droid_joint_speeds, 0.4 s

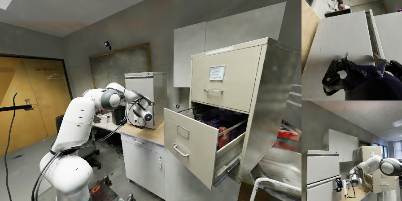R joints 5 26 1 -102 120 132 -38, 785 207 268, 68 72 -11, 18 -2 98, 88. Camera -84 -493 639, 81 53 -24, 54 -84 -5

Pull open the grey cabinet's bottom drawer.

[-0.01, -0.18, 0.00, -0.29, 0.07, -0.06, -0.11, 0.00]
